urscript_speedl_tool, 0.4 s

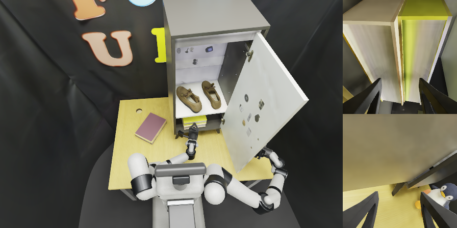R 462 1093 488, -78 26 57, 31 -64 71, 53. L 140 1184 684, 19 18 97, 3 -98 18, 46. Camera 1364, -2 83 56, 100 3 0

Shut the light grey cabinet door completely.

speedl(in_tool([0.000, 0.000, 0.000, 0.00, 0.00, 0.00]), a=5) # right
rq_move(102) # right
speedl(in_tool([0.014, -0.004, -0.099, -0.01, -0.19, 0.03]), a=5) # left
rq_move(121) # left
